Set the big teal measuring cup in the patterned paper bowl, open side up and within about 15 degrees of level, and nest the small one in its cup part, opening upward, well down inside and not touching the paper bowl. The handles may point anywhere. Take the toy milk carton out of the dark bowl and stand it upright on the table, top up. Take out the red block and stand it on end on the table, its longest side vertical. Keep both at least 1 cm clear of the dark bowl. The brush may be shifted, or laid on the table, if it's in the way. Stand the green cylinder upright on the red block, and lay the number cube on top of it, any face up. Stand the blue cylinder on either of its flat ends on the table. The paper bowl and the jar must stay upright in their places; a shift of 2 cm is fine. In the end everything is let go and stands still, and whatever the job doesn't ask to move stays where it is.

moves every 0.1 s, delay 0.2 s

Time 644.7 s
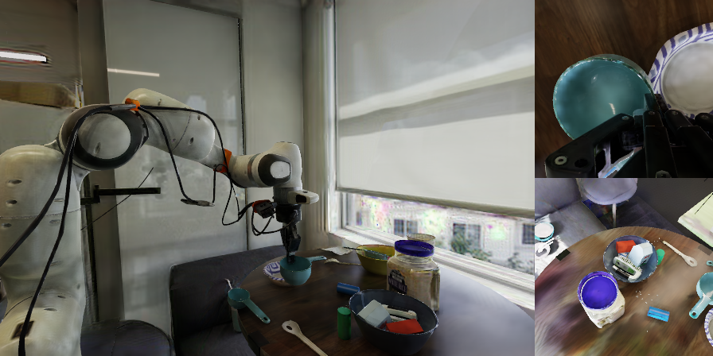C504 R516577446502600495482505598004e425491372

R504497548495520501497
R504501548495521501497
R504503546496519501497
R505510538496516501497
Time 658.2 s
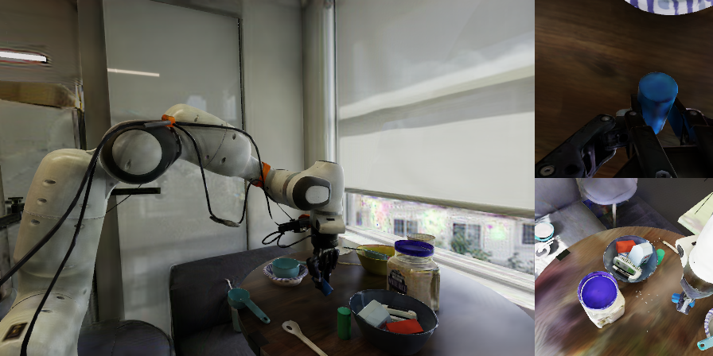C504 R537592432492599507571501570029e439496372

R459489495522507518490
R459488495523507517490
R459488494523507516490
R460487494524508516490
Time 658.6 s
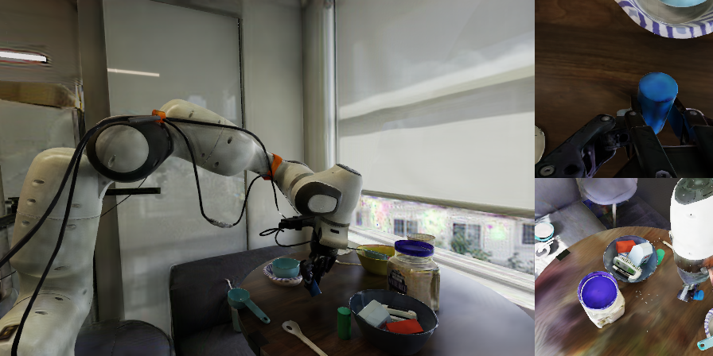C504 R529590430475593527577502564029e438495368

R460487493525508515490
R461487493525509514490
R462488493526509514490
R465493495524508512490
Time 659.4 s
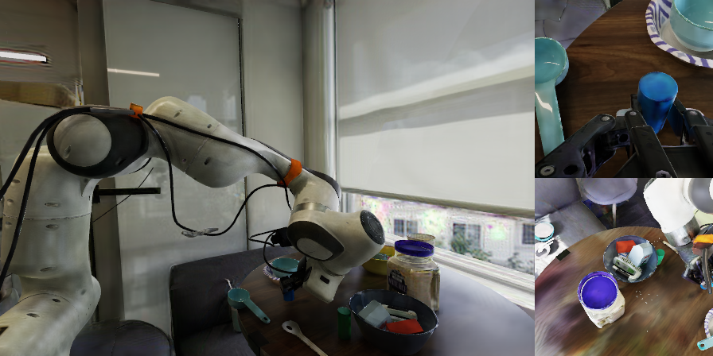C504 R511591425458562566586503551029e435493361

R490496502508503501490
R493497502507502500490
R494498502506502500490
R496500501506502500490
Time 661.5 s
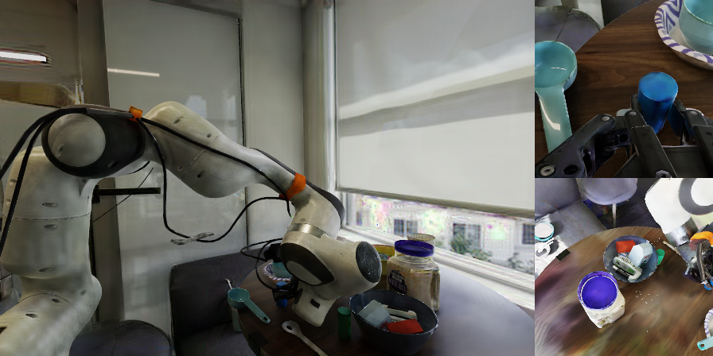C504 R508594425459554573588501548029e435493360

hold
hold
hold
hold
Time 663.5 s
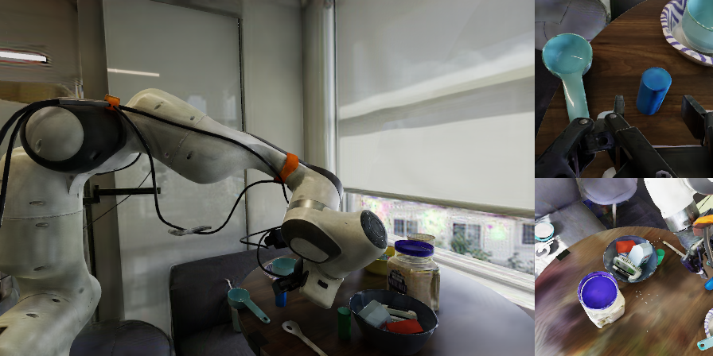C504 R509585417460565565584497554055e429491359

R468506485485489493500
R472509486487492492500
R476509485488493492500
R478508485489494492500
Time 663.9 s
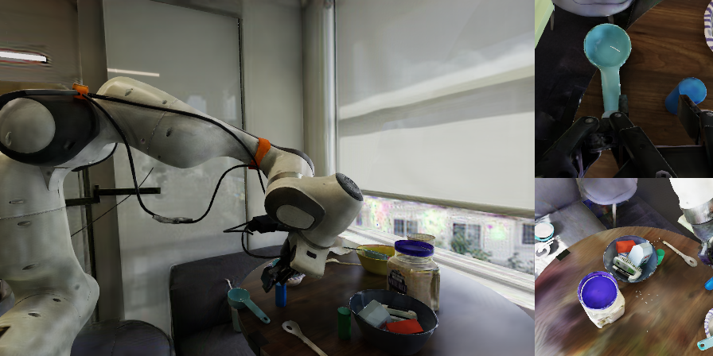C504 R501582413459578548575499566049e418488358

R480505487491495493500
R484506491493496495500
R487508494494498497500
R490511496495498498500
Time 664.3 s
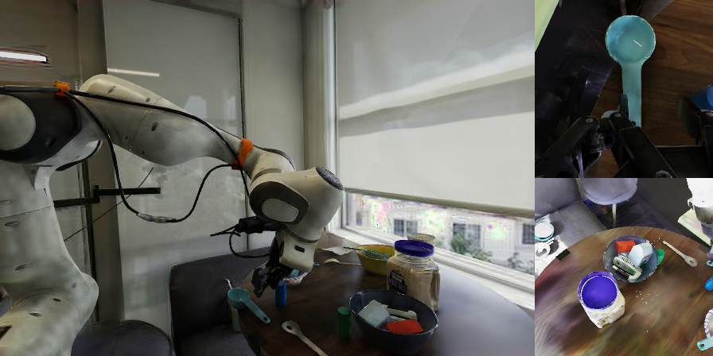C504 R496583410462584539570499571049e411487357

R492512497496499498500
R492512497496499499500
R493510497496499499500
R494507497496499499500
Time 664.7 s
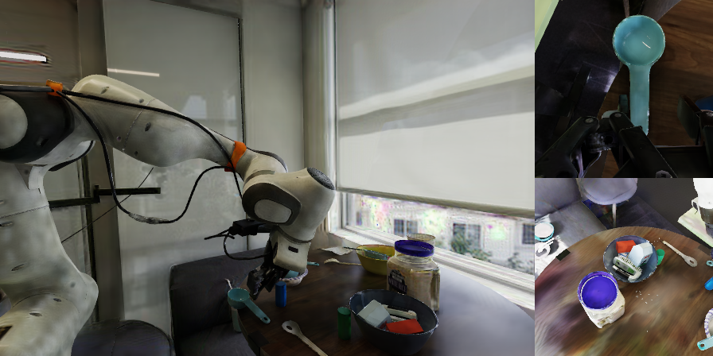C504 R493586411463585538570499571049e409487357

R496505497497499498500
R497503496497499498500
R497502496497499499500
R497502496497499499500
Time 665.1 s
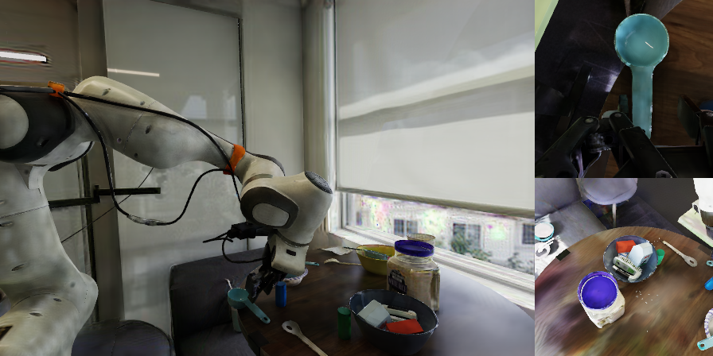C504 R493587411463585537570499572049e409487357

R497502496497499499500
R497502496497499499500
R498501497
R500500497
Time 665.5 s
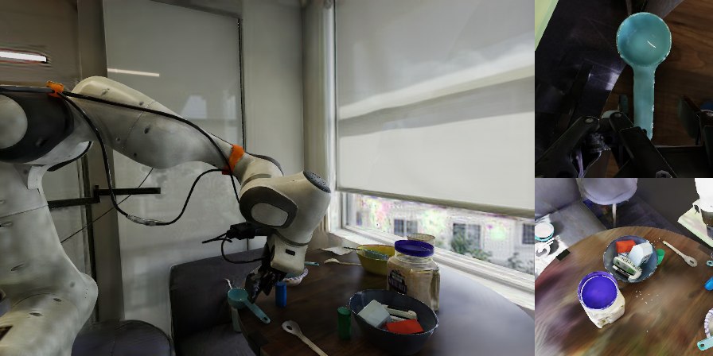C504 R492587411463586536569499572049e408487357

R501500498
R501500498
hold
hold
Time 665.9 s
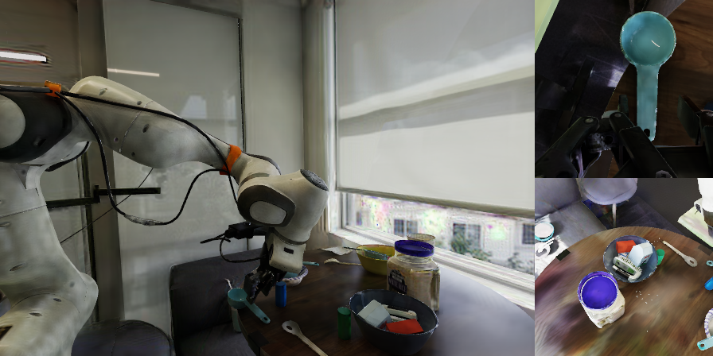C504 R492587410464587534569500572049e408487357

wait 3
R497507504
R495514506
R495514506
R494515508
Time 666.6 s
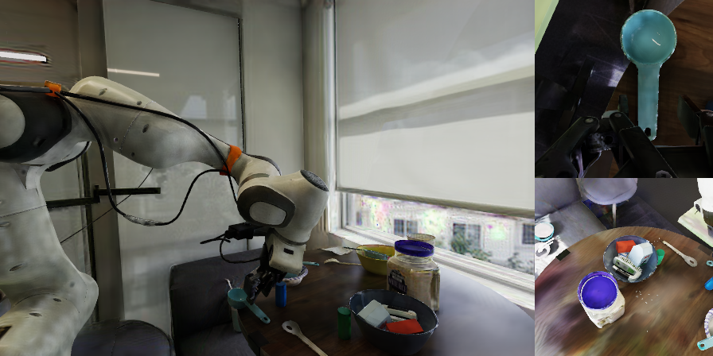C504 R492588410464587534569500572049e408487357

R495514509
R496513510
R496512510
R497510511
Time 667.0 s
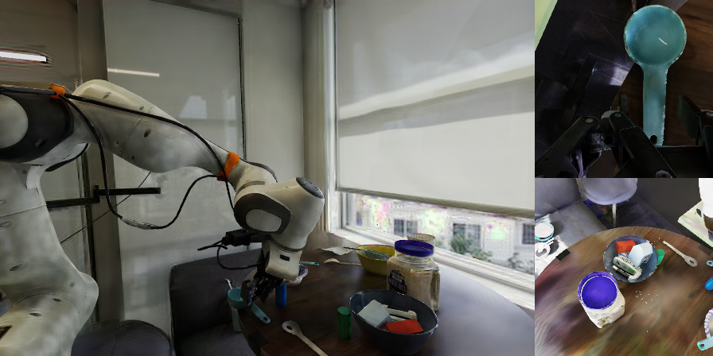C504 R490592411464587533569501573049e407487357

R497509512503501501500
R498509512503501501500
R497509513503501501500
R498507513503501502500
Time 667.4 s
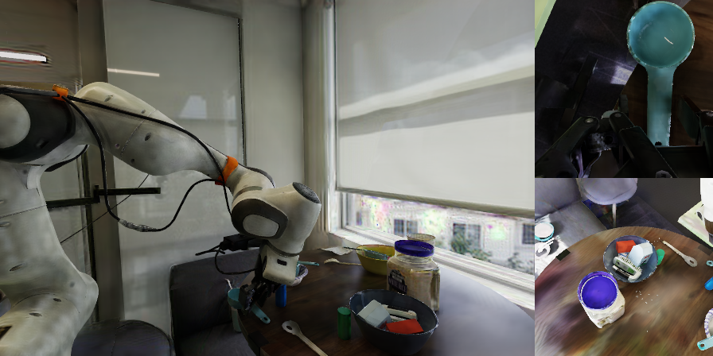C504 R488596411464588532569502573049e407487358

R499505512504501502500
R500503511504501501500
R501501511504501501500
R501501510503501501500
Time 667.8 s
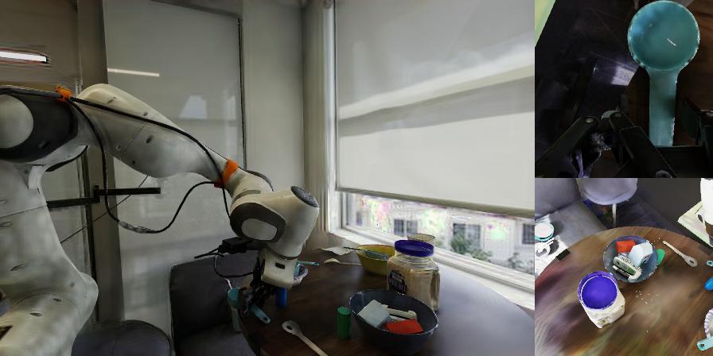C504 R488597412464588532569502573049e408487358

R501500510503501501500
R501501508503500501500
R501501505502500501460
R502500502502500501460
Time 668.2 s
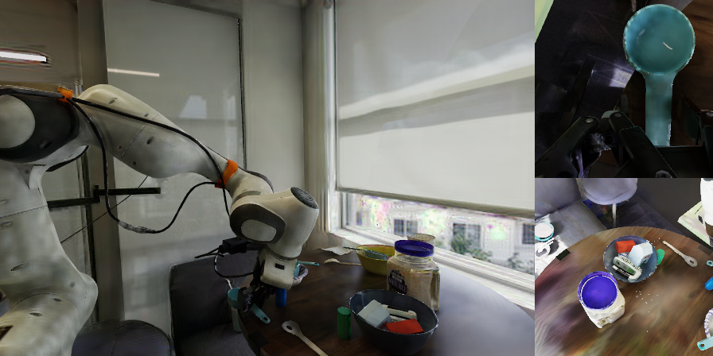C504 R488597414464587534569501572049e408487358

R502499500501499500460
R503498499501499500465
R502498500501499499475
R502498500500499500481
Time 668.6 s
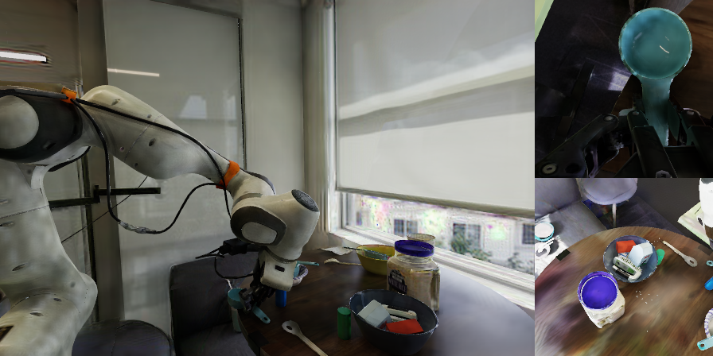C504 R487598414463586535570501572022e409487358

R501498501500499500481
R501499501500500500481
hold
hold
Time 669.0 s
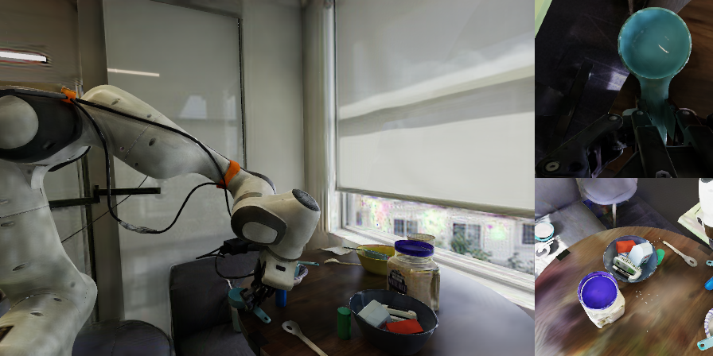C504 R488598414464586535569500572019e409487358

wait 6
R500486500
R501473501
R508457510496502497490
R514445517491505493490
R519449524488507491490
R520458527485507490490
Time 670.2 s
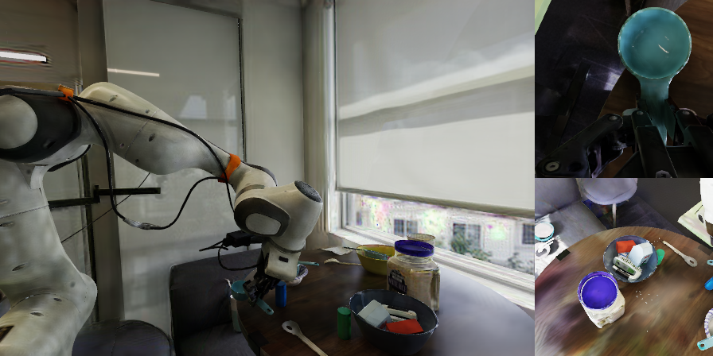C504 R491591417465587535570499571019e408487358

R520469527484507490490
R524477527484507490490
R529481528484507490490
R533484529484508490490
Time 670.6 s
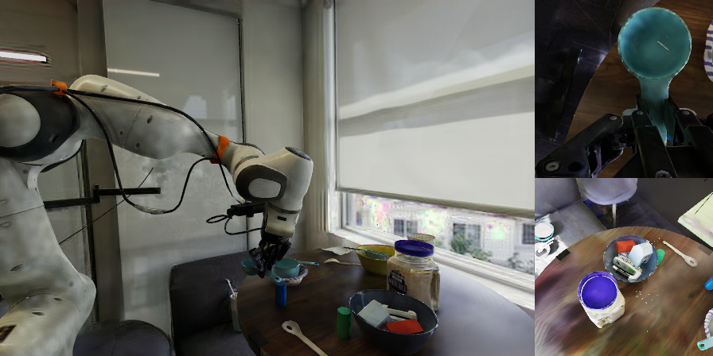C504 R497578426476593528574499567019e406487359

R536485532484508490490
R537486534485508490490
R538485535485508490490
R538488536485508491490
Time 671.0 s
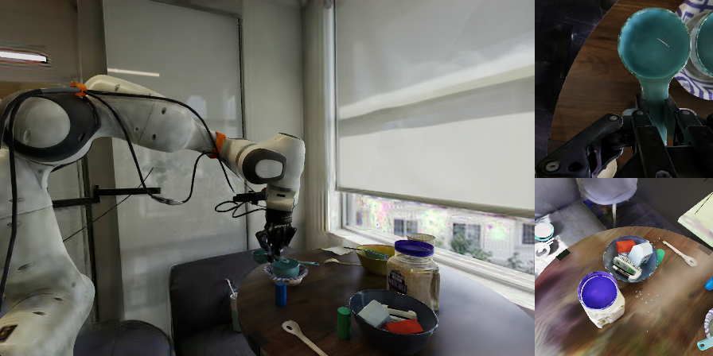C504 R504572434487598515579501562019e411487363

R538491537485508491490
R535494535485507493490
R528510527488506495490
R521521519491505497490
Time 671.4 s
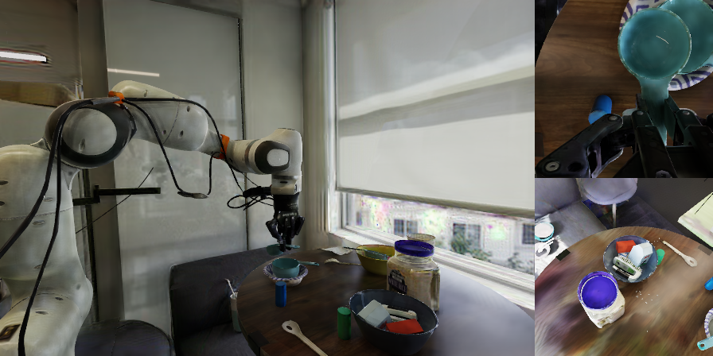C504 R515568446499600501583500555019e422490369

R515524511494503498490
R510523505496502498490
R507518503497501497490
R505514503498501496490
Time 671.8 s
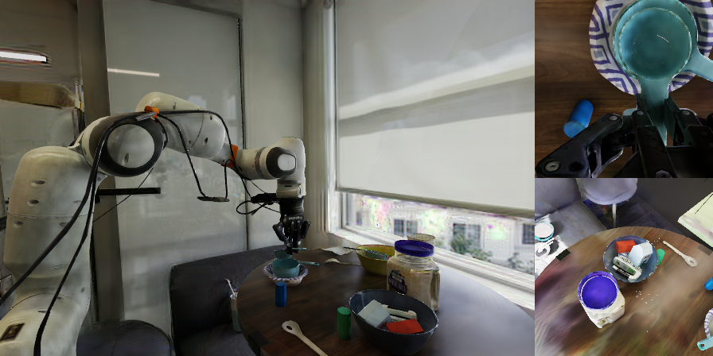C504 R519576450499600495585504552019e431493374

R503512502498500496490
R501512502499500496490
R500509500499500497490
R500508499499500497490
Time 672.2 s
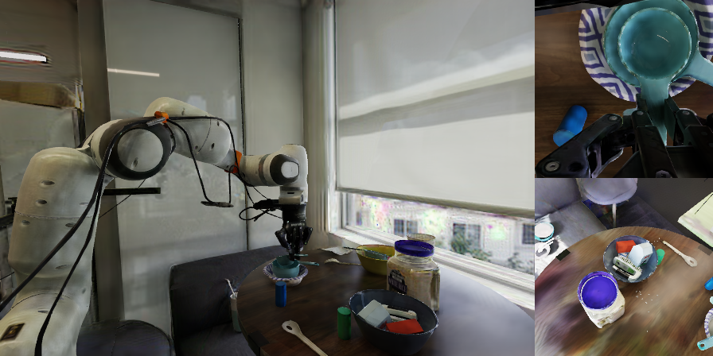C504 R521579451499600494585504552019e433494375

R500508499499500496490
R500509499499500496490
R500511499498501496490
R500509498498501497490
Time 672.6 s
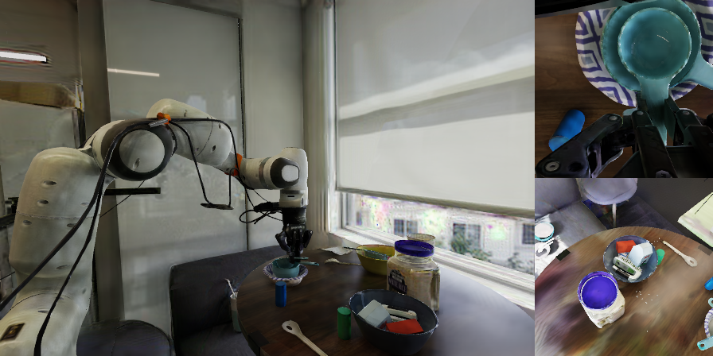C504 R521582451499600494585504552019e434495375

R500506499498500497490
R500503499499500496490
R500502499499500496490
R500501499499500496490
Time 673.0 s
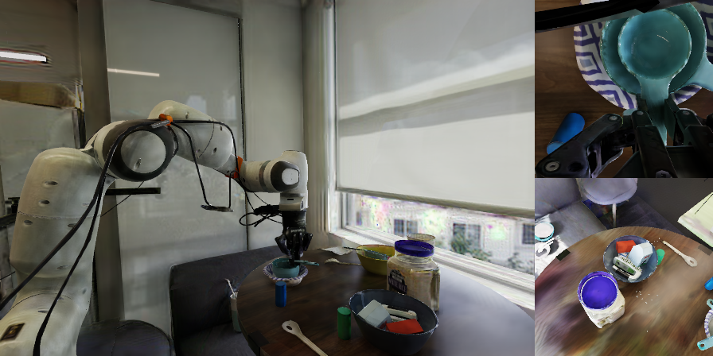C504 R520584451499600494586504552019e434495375

R500501498499500496490
R499500498499500497490
R497499498499500498526
R497498498499500499526
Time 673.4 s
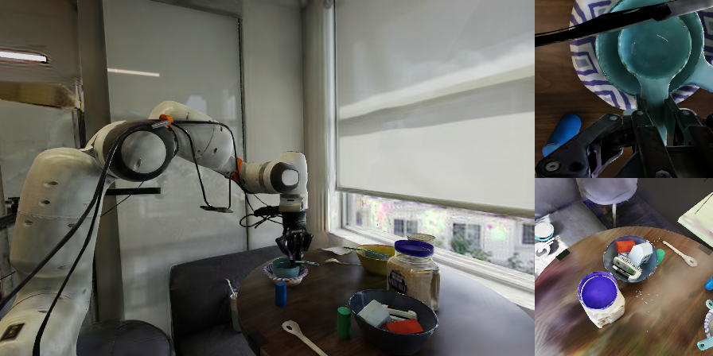C504 R521585451501600494586502552019e434495375

R498497498500500499526
R499498499500500500517
R500499499500500500507
hold
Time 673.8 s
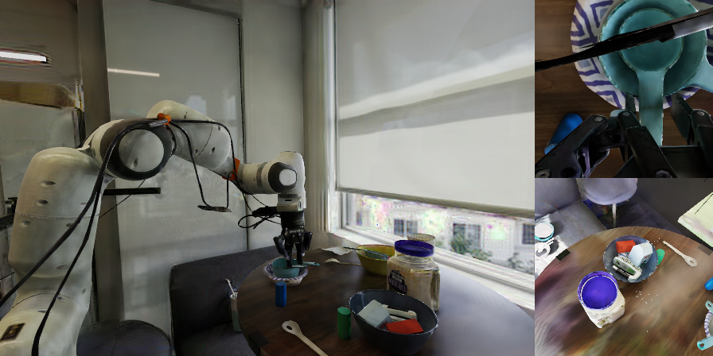C504 R520584451502600493586502552042e433494375

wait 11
R503489495499497500500
R505478490498493499500
R510475477496485497500
R513476464494479496500
R514481455493475495507
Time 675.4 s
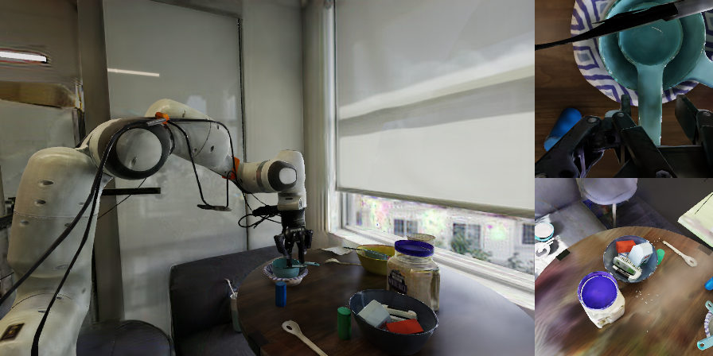C504 R522582450504600493584501554045e432494374

R513487450493474495507
R512492449493473494507
R512494450494472493500
R511494451495471492506
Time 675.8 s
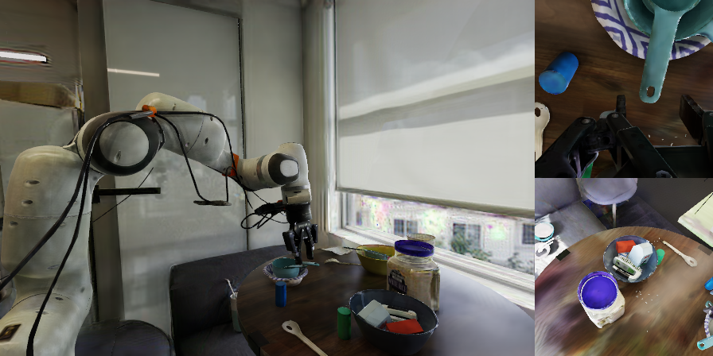C504 R529577437512599488568501574053e428492371

R510494451495471491500
R510493450496471491505
R509493450496471491500
R510493450497472490505
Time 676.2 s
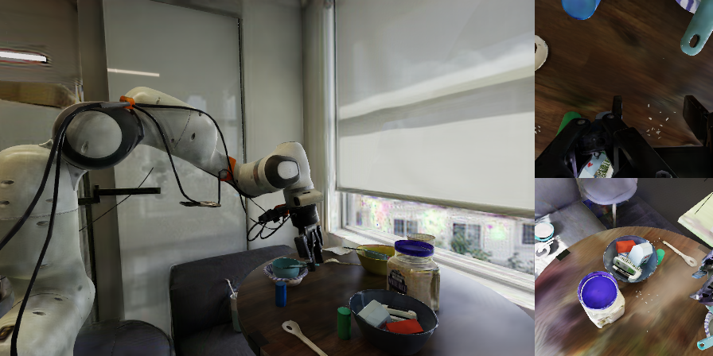C504 R534576426521597488548500588059e422490367

R510494450497472490500
R509494450498472490505
R509494452498472490500
R508494454500472490505
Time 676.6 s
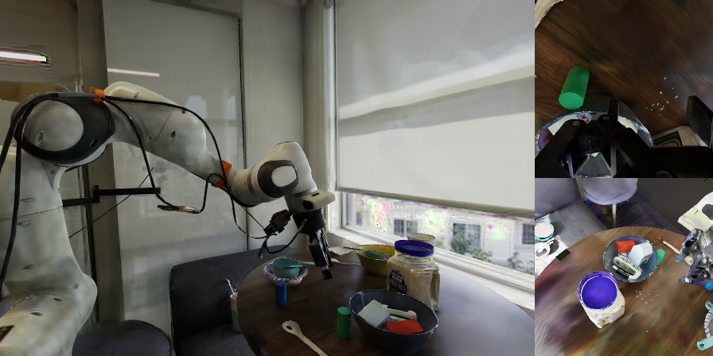C504 R541575411534594494519499598065e414488362

R507494456501472491500
R507493457502472491506
R507493461502474492500
R504494472502479494500
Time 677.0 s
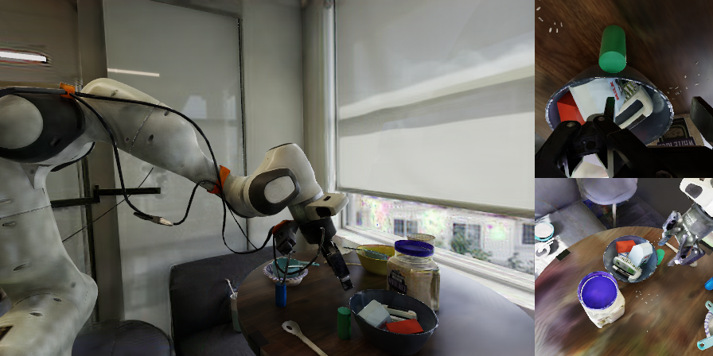C504 R545574398542591502495500600070e410487358

R503496480503482494500
R503497487503484495500
R503498489503485495500
R503498490503487496500
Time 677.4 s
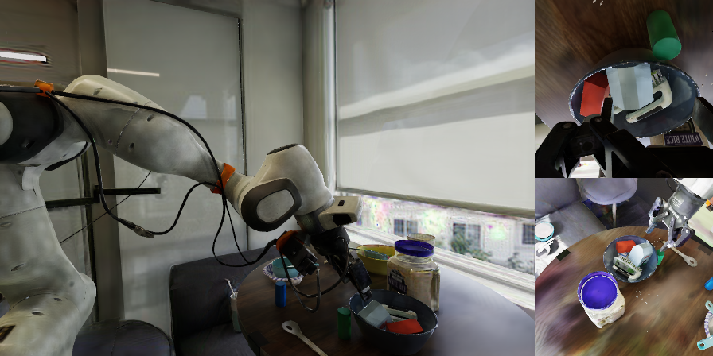C504 R549573387546588512475499597074e408487355

R501498494502491497500
R502500498502493497500
R503502502502495497500
R504505503502495498500
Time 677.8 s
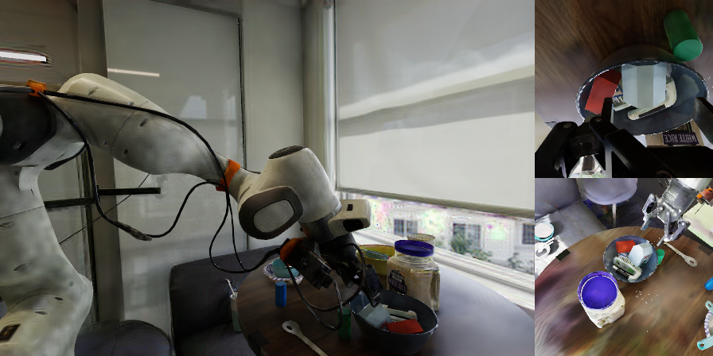C504 R550573383547587518465499594074e409487353

R505507502502496498500
R507508501502496498500
R506506500502497498500
R505504501501497498500
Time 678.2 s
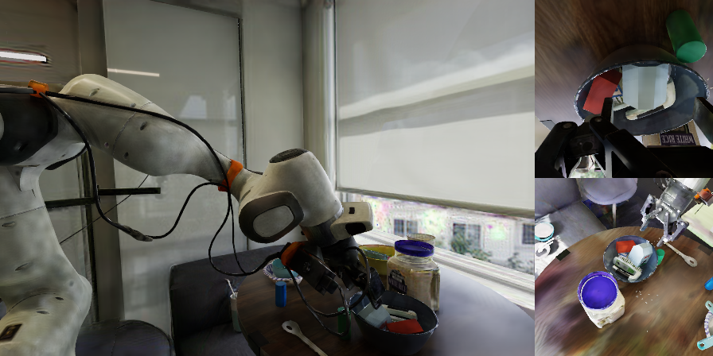C504 R551575383547586520462498593074e409487353

R504501501
R503499502
R502498503
R502498502
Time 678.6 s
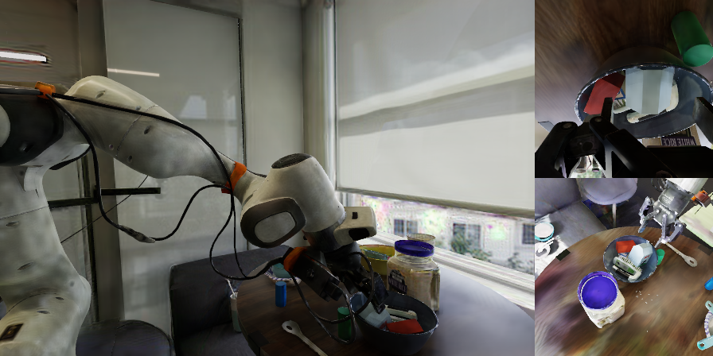C504 R552576383547586521461499592074e411487353

R502498502
R501499501
hold
hold
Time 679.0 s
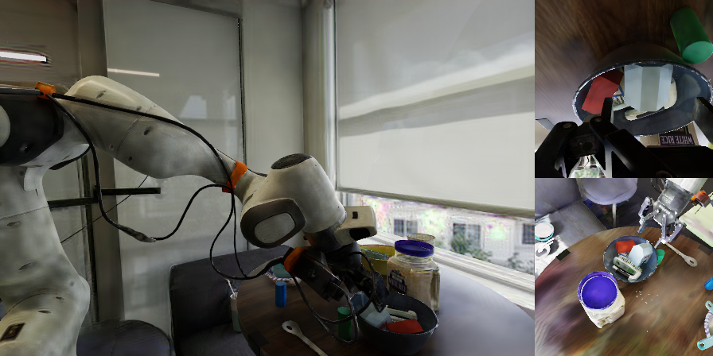C504 R552576383548585523460498591074e411487353

hold
R504507502
R507514503
R507514503
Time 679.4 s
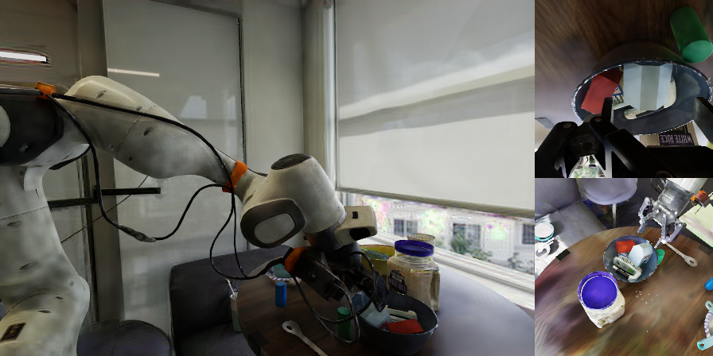C504 R552576383548585523459498591074e411487353

R509516503
R509514503
R509512503
R509510503
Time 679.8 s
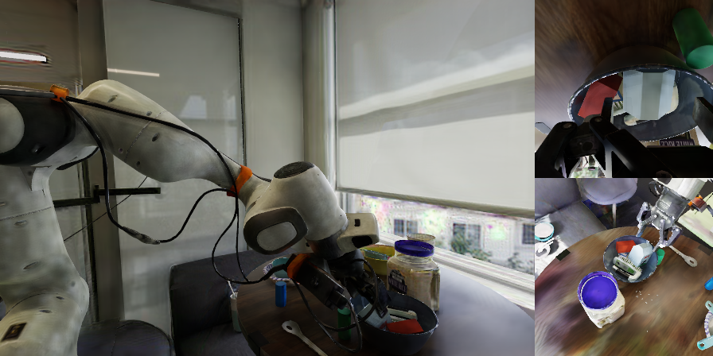C504 R554581384548585523459498591074e415488354

R509507503
R509506503
R510505503
R510506503
